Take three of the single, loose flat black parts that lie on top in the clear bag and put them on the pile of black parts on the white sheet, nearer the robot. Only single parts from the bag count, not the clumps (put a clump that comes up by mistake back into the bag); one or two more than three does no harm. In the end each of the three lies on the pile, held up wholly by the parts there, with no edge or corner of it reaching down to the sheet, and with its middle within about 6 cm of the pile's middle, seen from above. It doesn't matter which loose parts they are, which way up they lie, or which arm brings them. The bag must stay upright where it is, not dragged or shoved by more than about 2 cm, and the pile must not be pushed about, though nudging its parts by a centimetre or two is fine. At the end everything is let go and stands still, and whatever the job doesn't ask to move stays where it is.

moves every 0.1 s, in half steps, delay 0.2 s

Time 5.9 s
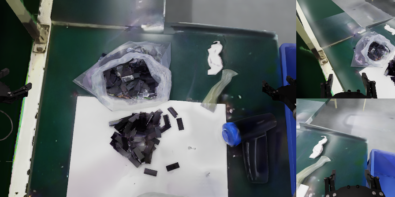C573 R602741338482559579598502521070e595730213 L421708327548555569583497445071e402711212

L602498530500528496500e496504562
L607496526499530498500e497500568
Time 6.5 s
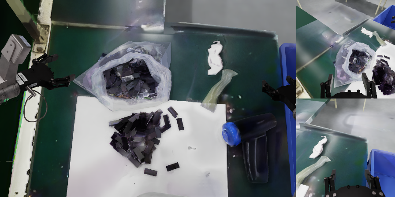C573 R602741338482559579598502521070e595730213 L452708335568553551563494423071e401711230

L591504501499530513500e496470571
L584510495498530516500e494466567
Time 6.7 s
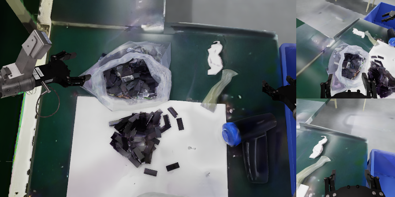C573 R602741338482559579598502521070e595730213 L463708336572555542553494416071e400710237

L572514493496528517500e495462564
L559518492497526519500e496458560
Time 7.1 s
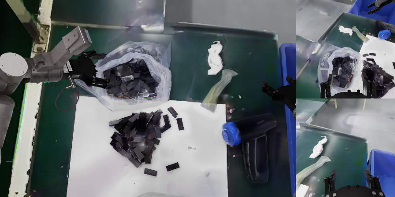C573 R602741338482559579598502521070e595730213 L478711334573562527537496407071e399704249

L520528492498518522500e495450541
L508530493496514523500e495450536
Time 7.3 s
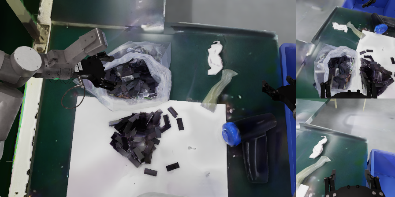C573 R602741338482559579598502521070e595730213 L484714333569569519527498404071e399698256

L496530495497512525500e495450532
L488528498499510524500e496452527
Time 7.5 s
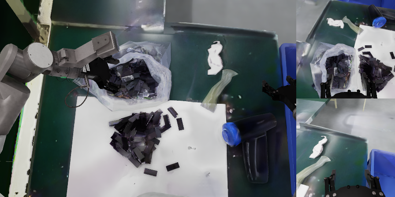C573 R602741338482559579598502521070e595730213 L486717332565575514522499402071e398693260

L479526502498508522500e495454521
L475524503497506520500e496458517
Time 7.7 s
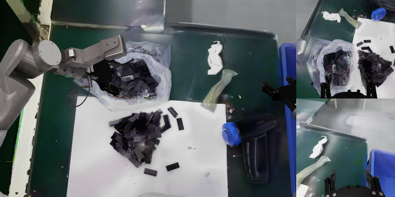C573 R602741338482559579598502521070e595730213 L486720331559580510517500402071e398689263

L472520505499502520500e497462514
L472518505498502518500e496466510
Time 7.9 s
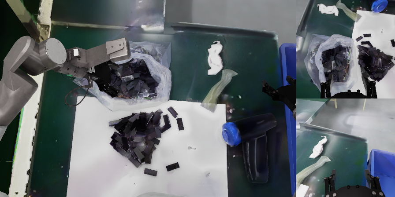C573 R602741338482559579598502521070e595730213 L484723331553585508515500401071e398684265

L474514504497500514500e497470508
L476510505500500511500e497476503
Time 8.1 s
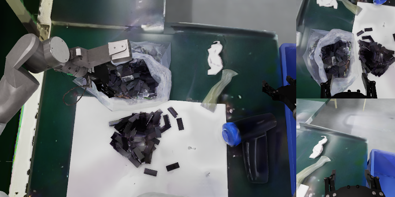C573 R602741338482559579598502521070e595730213 L481726331547588506514500401071e397681266

L482506503499500509500e496484501
L488502503e498490501
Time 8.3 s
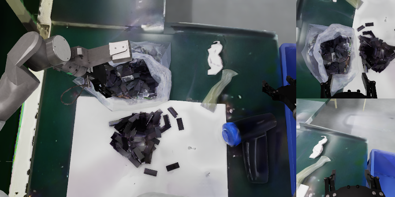C573 R602741338482559579598502521070e595730213 L479727331543590506513500401071e397678267

L494500502e500496500
hold
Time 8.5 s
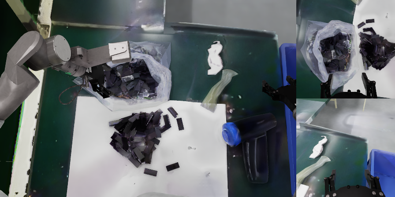C573 R602741338482559579598502521070e595730213 L477728331541591505513500401071e397677267

hold
hold
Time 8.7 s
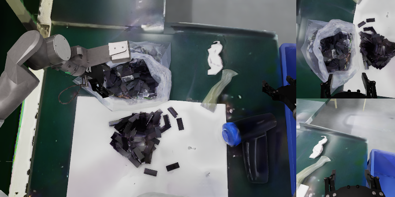C573 R602741338482559579598502521070e595730213 L477728331540591505513500401071e397677267

hold
L505520507498498512460
L509542512495494521460
L519566514492494533465
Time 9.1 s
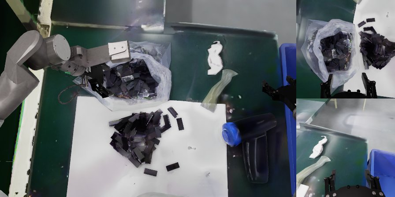C573 R602741338482559579598502521070e595730213 L476729332538592505514500401065e397676268

L518584519492492544484e576470582
L521580515491492547494e591460584
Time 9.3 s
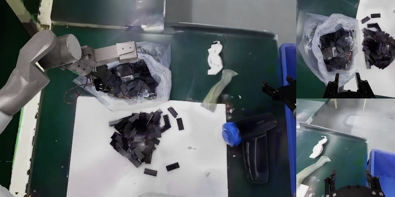C573 R602741338482559579598502521070e595730213 L477734333529595504517499401035e401676273

L511570517491490549500
L508554516495494532500
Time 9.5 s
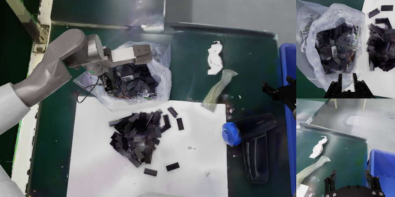C573 R602741338482559579598502521070e595730213 L479743334514599501520499402025e409673281

L501544513501498519500
L492532507501498513500e530478516
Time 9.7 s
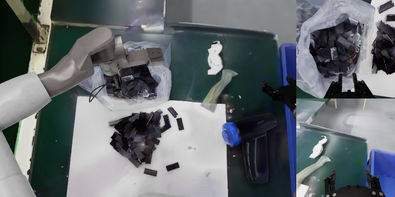C573 R602741338482559579598502521070e595730213 L481750336500600498523498403024e419669288

L493524503499498509500
L495512504
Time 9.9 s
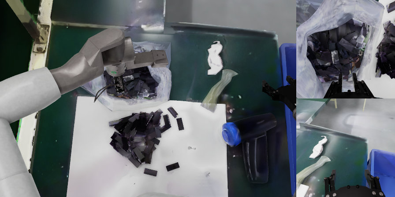C573 R602741338482559579598502521070e595730213 L481754336495600498524499403024e423666290

L499504503
hold
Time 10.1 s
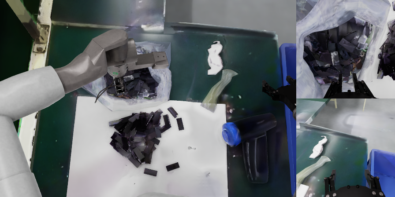C573 R602741338482559579598502521070e595730213 L480756337492600498525500403024e425666291

hold
hold
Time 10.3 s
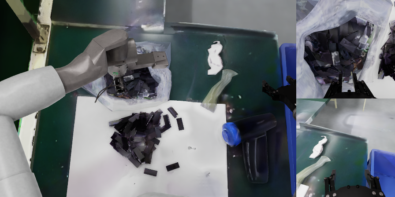C573 R602741338482559579598502521070e595730213 L480756337492600498525500403024e425666291

L499506498500496500500
L499512498
L495512504501496502500
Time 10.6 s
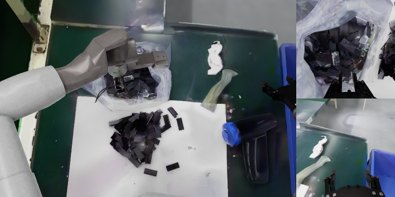C573 R602741338482559579598502521070e595730213 L481757337492600498525500403024e425665292

L498512501501494502500e510488504
L497512499501494502500e510488504
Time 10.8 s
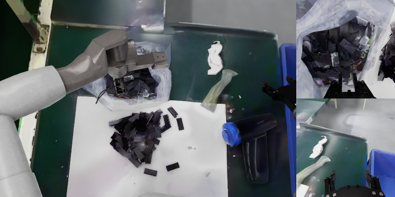C573 R602741338482559579598502521070e595730213 L480758337492600498527500404024e426665292

L495504504
L497504503
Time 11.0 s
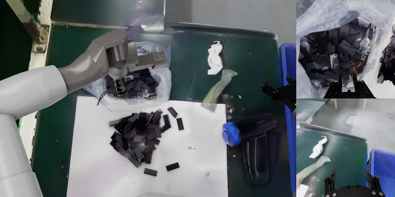C573 R602741338482559579598502521070e595730213 L481759336492600497529500404024e427664292

L499506503500498500500
L498510501
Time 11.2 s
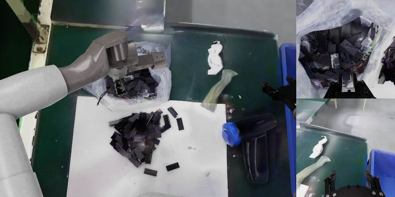C573 R602741338482559579598502521070e595730213 L480760337492600498530500405024e427664292

L500510500500498500500
L502508499e508486503
